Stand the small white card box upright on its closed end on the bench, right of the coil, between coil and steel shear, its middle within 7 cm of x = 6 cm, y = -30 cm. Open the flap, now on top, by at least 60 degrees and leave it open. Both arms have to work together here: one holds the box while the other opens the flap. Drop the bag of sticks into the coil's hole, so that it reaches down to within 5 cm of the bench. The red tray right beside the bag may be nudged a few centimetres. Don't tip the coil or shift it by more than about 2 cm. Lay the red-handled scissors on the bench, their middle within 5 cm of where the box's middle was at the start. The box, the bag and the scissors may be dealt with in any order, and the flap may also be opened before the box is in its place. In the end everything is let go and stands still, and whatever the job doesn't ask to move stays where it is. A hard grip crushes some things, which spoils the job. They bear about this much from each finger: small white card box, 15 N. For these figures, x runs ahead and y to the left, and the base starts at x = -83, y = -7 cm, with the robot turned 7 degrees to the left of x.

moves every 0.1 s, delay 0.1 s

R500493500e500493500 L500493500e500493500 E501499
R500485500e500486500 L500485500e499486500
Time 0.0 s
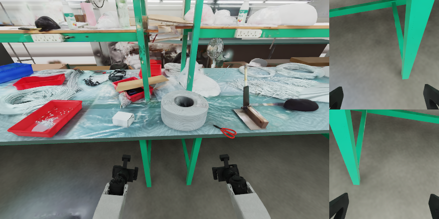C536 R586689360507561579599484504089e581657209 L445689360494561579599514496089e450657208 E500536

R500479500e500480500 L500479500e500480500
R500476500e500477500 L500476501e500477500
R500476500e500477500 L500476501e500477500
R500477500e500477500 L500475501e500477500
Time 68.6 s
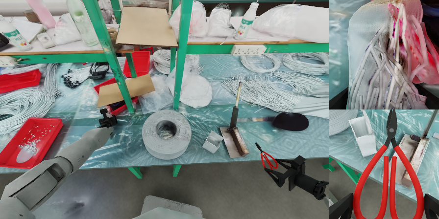C553 R624662290462561569588501548077e621613147 L393717392473559576594500533069e396625259 E512554

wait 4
L501496492
L501493485
L504491480
L498491478
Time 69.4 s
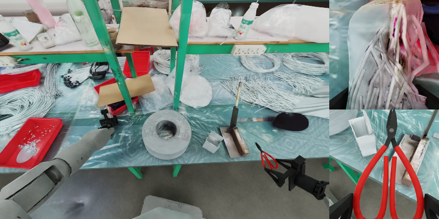C553 R624662290462561569588501548077e621613147 L396716389474559577595500532069e394624257 E512554

L497486480
L498481482
L499476484
L499474485
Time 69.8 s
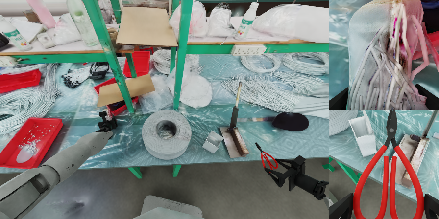C553 R624662290462561569588501548077e621613147 L397711381474559576595500532069e386620251 E512554

L499475487
L500477489
L499486493
L498494497
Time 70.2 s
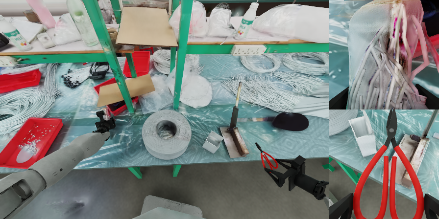C553 R624662290462561569588501548077e621613147 L398702377474559577595500532069e380615247 E512554

L497499499
L498498500
L498499500
L498499500
L498498500
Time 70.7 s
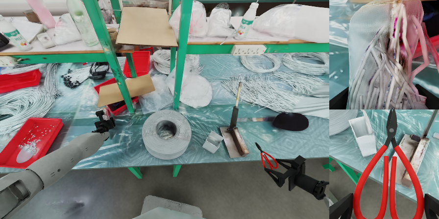C553 R624662290462561569588501548077e621613147 L397701377474558577595500532069e379614246 E512554

L499498500
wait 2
L503493499498504500500
L505487498496509501500
L508475496494516502500
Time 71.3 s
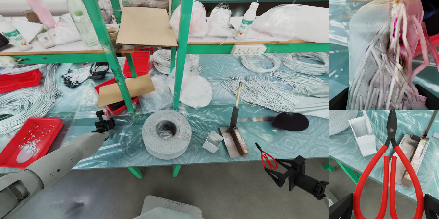C553 R624662290462561569588501548077e621613147 L398701376476560576596500529069e377612246 E512554

L507466496492520504500
L509461496490524504500
L509461495489525504500
L510460495490525504500
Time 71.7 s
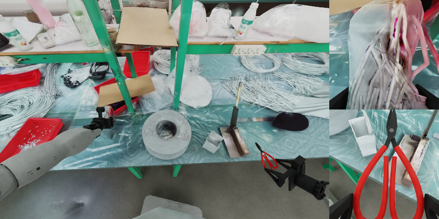C553 R624662290462561569588501548077e621613147 L403691373496569572600505500069e367598248 E512554

L510458496490525505500
L510459496490525505500
L510459497490525504500
L510459498491524504500
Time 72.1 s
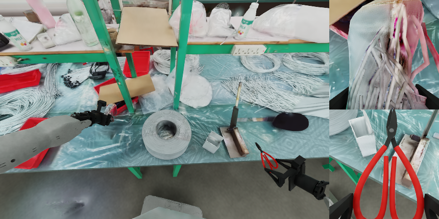C553 R624662290462561569588501548077e621613147 L409677370517580557593506464069e360581252 E512554

L511460498491524505500
L517462498492524505500
L521464498493524506500
L529469498494524508500
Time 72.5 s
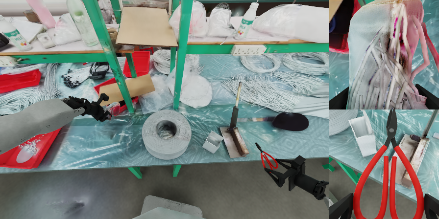C553 R624662290462561569588501548077e621613147 L415664367528588537574505433069e358572257 E512554

L536474497495524509500
L546481498497525510500
L552485497499525510500
L556488498501526512500
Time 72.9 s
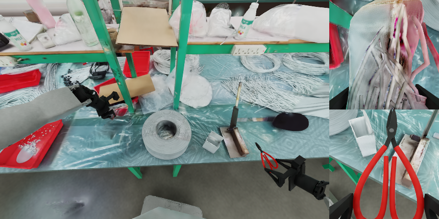C553 R624662290462561569588501548077e621613147 L427658364525595521547507412069e361575262 E512554

L559489498502526513500e521514533
L559489499502527514500e523512537
L561488498502529516500e527511542
L566487500503533518500e533512547
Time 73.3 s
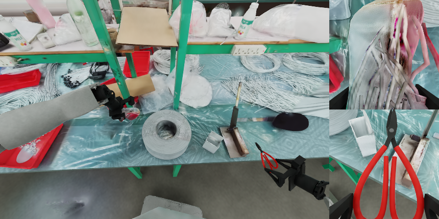C553 R624662290462561569588501548077e621613147 L442658360517598515520511403069e367581271 E512554

L572486499503535519500e538513552
L578486498503537520500e544512556
L580486497503539521500e549510559
L581485498503539521500e554508560
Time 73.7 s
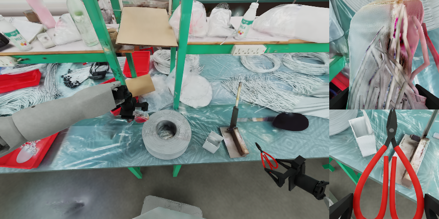C553 R624662290462561569588501548077e621613147 L457658358504599512490512401069e375584282 E512554

L581484499503539521500e558504562
L583483499503539521500e562500562
L582484498503538520500e565495561
L572492499503532517500e560494552
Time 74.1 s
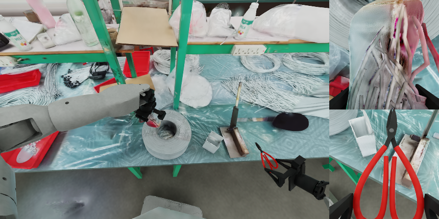C553 R624662290462561569588501548077e621613147 L477657355488598514452507412069e390587296 E512554

L561500500503526514500e554494543
L540514502503516508500e539498526
L521523502502508503500
L504529502
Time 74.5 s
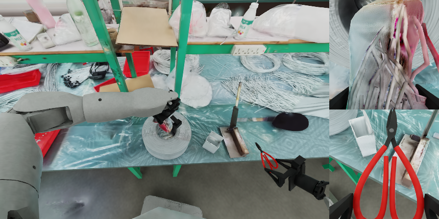C553 R624662290462561569588501548077e621613147 L497660354480595522429501430069e407587309 E512554

L495534500
L498536497
L501535497
L503529498
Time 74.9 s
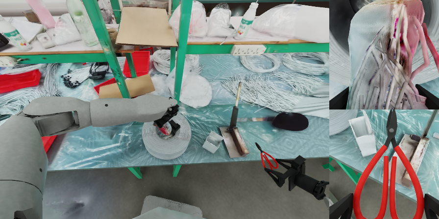C553 R624662290462561569588501548077e621613147 L495673355479595522429501429069e409591308 E512554

L501525498
L500514499
L500504499
hold
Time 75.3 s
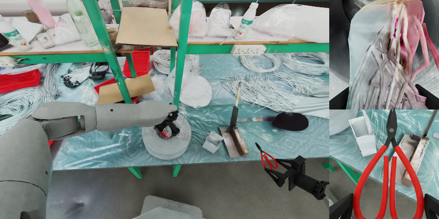C553 R624662290462561569588501548077e621613147 L495682354479595521429500430069e411595307 E512554

L501498501
L501497501
L501498501
L501498501
L501498501
L501498500
L500498500
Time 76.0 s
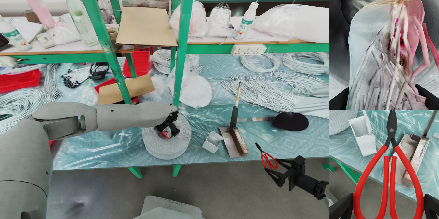C553 R624662290462561569588501548077e621613147 L496682354479595522429500430069e411596307 E512554

L500498500
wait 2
L500499500500500500521
L500498500500500500521
L500498500500500500514
hold
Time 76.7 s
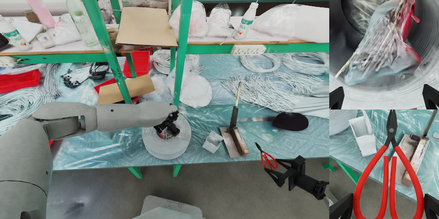C553 R624662290462561569588501548077e621613147 L496682354479595522429500430088e411596307 E512554

hold
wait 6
L500487500
L499475500
L497456502
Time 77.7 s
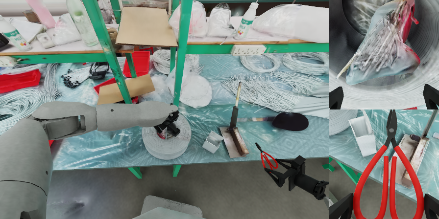C553 R624662290462561569588501548077e621613147 L497680354479595522428500431089e410594307 E512554

L492443505
L480444505
L470450504
L468467502
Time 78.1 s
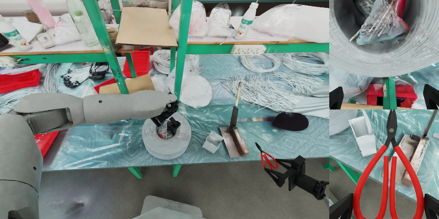C553 R624662290462561569588501548077e621613147 L494659355480595523428502431089e405586308 E512554

L473479500
L486491499e490486498
L497496498e498490502
L501496501
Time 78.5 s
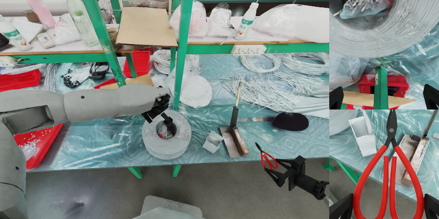C553 R624662290462561569588501548077e621613147 L484653354478595521429500430089e397580306 E512554

L501496503
L501498501
hold
hold
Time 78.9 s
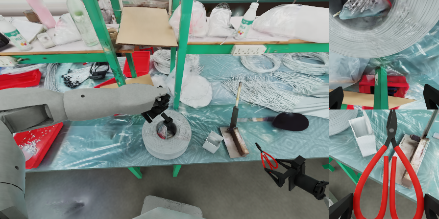C553 R624662290462561569588501548077e621613148 L484653355479595522428500430089e396579306 E512554

B502504505
B504509509
B505514513
L499498500 B506517515
L499498500 B507519515
B507519515
